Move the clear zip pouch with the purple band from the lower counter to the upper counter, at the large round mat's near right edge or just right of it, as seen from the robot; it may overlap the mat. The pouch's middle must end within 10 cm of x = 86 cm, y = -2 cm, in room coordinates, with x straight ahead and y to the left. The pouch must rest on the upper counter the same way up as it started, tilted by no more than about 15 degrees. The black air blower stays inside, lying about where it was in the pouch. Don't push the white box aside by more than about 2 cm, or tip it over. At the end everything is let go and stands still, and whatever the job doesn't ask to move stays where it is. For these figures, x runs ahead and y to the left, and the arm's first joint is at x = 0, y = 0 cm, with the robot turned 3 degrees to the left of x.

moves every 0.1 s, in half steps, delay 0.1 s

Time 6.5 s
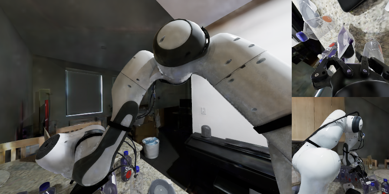C500 R443600363519579558417545466068e522472314

R538362503497500493490
R539376501498500492490
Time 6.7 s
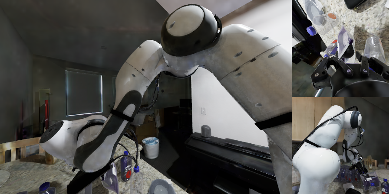C500 R444590364518579558417544466068e527467312

R536398499498500492490
R533414497498500492490
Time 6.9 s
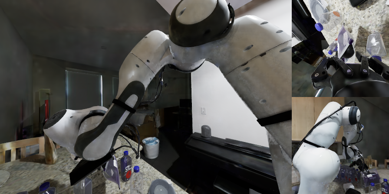C500 R445583365518579559417544466068e530464310

R529434492498500492490
R527448491496500491490
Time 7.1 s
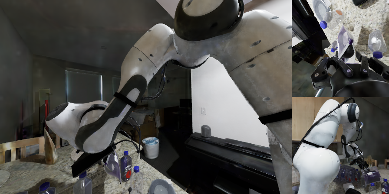C500 R446579366518579559417544467068e532462309

R523462489496500491490
R522472488496500491490
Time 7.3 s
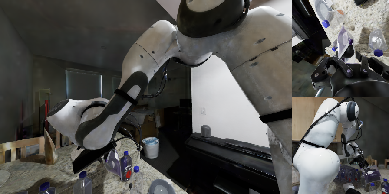C500 R446577366519579559417545467068e533461308

R520476487496500491490
R520478487496500491490
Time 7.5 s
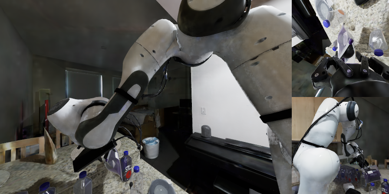C500 R446577366519579559417545467068e533461308

R517476487497500493490
R514478490
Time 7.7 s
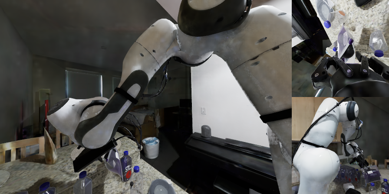C500 R447576365520579558418546466068e534460308

R510482495
R508492498
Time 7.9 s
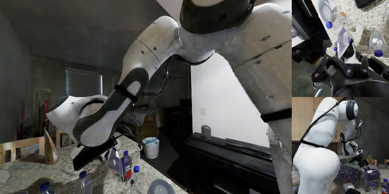C500 R448574365521579558418547466068e535460307

R504498500
hold
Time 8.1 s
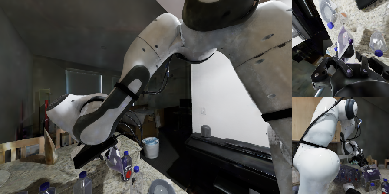C500 R449574365521579558419547466068e535459306

R497504501
R496504500
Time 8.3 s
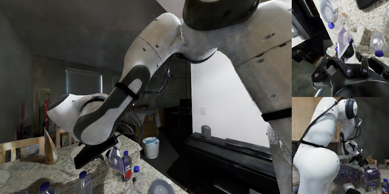C500 R449574365521579558419547466068e536459306

R496504500
R496504500
R496504500
R496504500
R496504500
R494504501
R494504501
R494504501
R494504501
R494502501
R494502501
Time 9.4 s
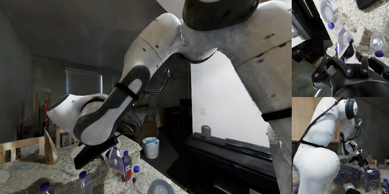C500 R449574364521579558419547466068e535459306

R494500501
R494500501
R494500501
R496500502
hold
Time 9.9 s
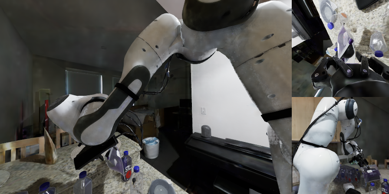C500 R449574364521579558419547466068e535459307

hold
hold
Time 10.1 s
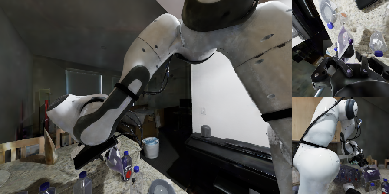C500 R448574365521579558418547466068e535459307

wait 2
R495496511
R491492523
R478482550
R470476575
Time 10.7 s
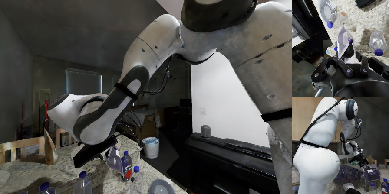C500 R447573367521579558418546467068e535460307

R456466605
R448462625
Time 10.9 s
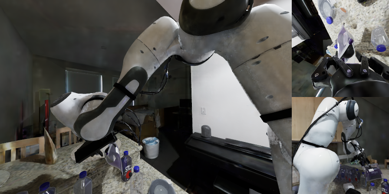C500 R445571373520579558417545467068e534461309

R444462639499498494490
R442464643498498492490
